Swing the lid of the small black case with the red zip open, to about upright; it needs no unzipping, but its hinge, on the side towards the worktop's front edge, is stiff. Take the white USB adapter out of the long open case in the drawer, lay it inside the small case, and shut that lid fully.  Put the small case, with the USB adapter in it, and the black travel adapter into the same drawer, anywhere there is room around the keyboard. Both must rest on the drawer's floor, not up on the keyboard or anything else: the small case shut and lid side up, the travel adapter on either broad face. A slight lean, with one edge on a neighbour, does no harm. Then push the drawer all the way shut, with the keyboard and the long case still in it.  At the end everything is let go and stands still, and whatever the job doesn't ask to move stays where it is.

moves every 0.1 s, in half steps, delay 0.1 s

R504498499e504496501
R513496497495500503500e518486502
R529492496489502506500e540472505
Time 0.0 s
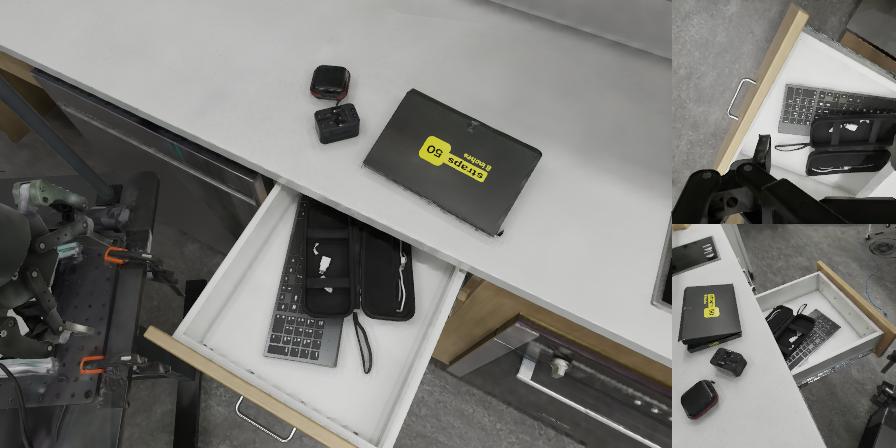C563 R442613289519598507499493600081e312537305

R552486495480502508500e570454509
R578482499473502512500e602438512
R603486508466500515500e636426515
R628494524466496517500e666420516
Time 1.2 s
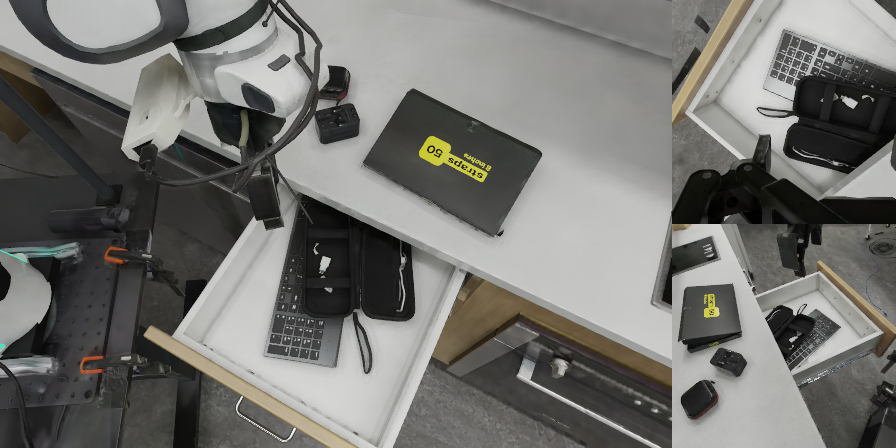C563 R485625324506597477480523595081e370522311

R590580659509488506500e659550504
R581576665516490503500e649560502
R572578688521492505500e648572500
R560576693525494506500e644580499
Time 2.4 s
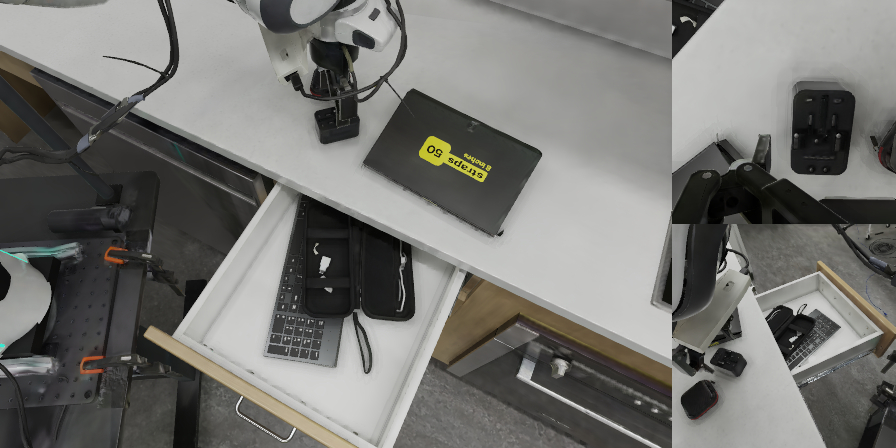C563 R501652384499600500468500595081e415542314

R510492500
R511492498
R509494498
R505498497
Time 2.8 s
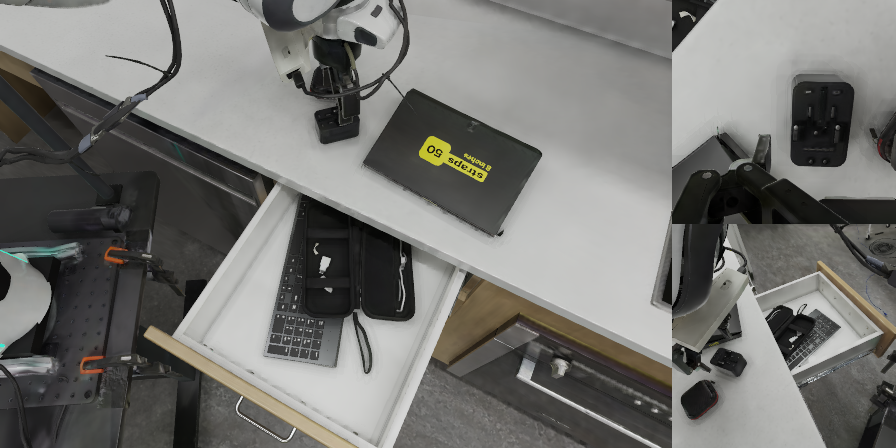C563 R502652385500600500468500595081e416543313

hold
hold
hold
hold
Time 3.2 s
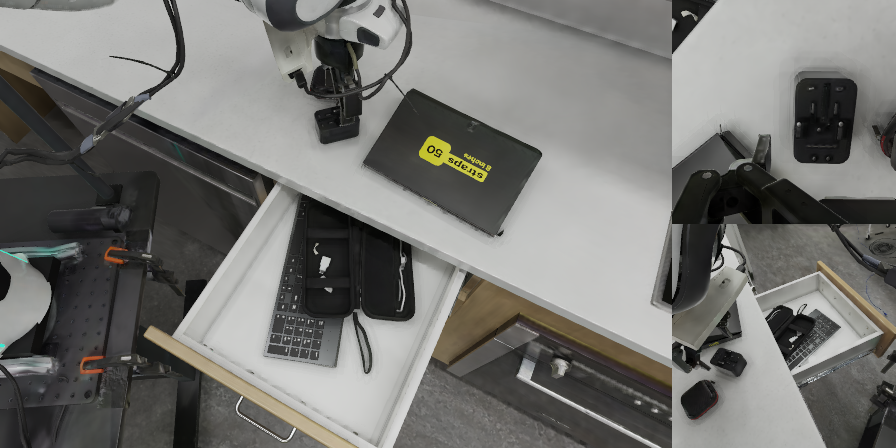C563 R503652384500600500469500595081e416543313

hold
hold
R497514497500502500482
R495526497500504500482
R495532497500504500485
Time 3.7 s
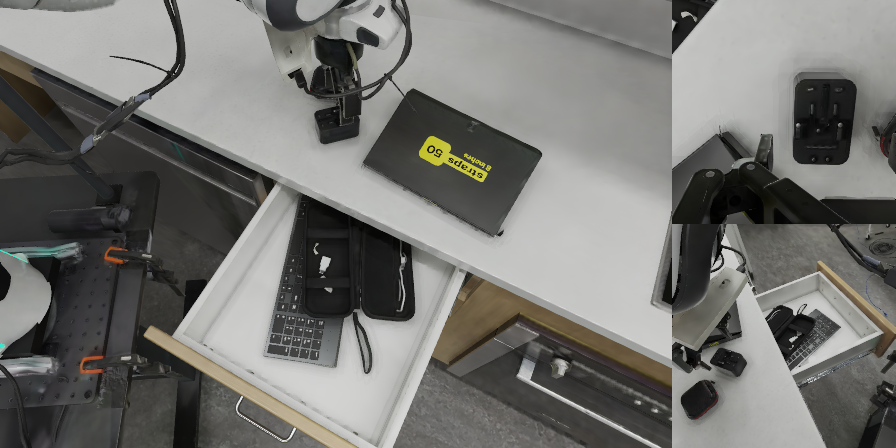C563 R503652384499600499470500595070e417544313

R495536497500502498494
R497534497
R498532500
R498524498
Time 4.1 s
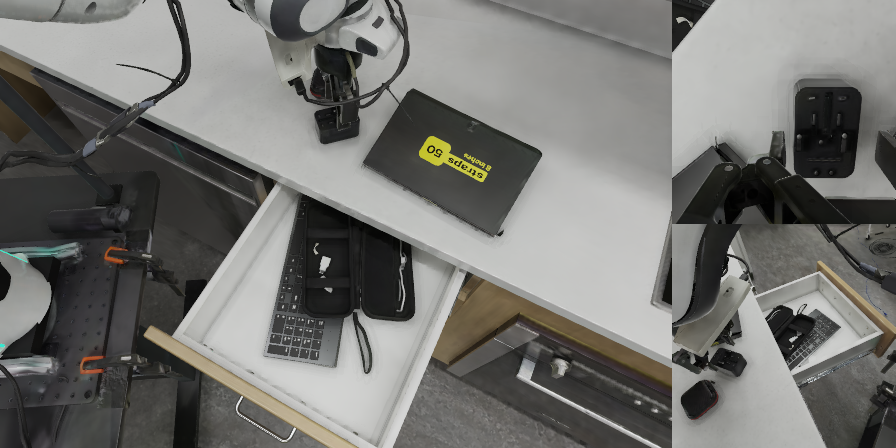C563 R502656384498600499471500596064e418545313

R500522498
R501522496
R501524496
R501526496
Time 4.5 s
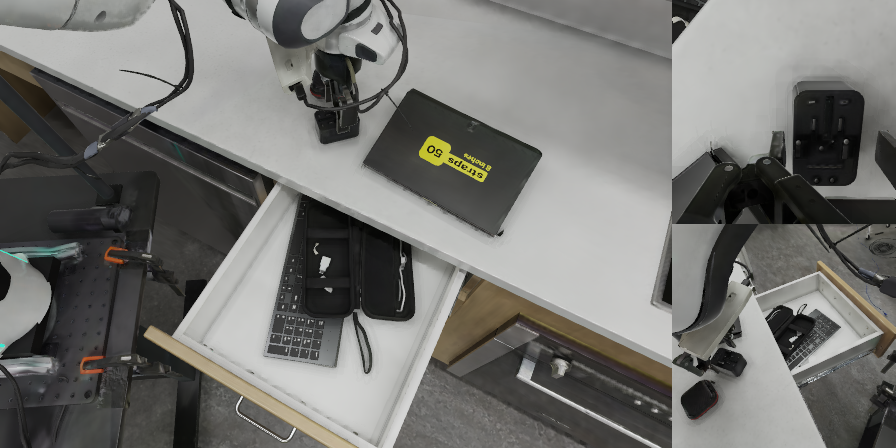C563 R502658384498600499471500596064e419546313

R500522498
R500516498
R500512498
R500508498
